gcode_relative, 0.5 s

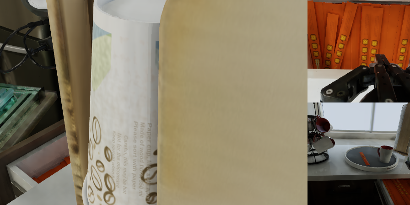R 357 32 31, 1 0 -100, 48 88 0, 0. Camera 600 -618 483, -17 83 -53, 98 20 0

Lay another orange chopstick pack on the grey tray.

G91 G1 X-37.4 Y-22.5 Z-47.2 A0.1 B0.1 C-9.2 S37.0
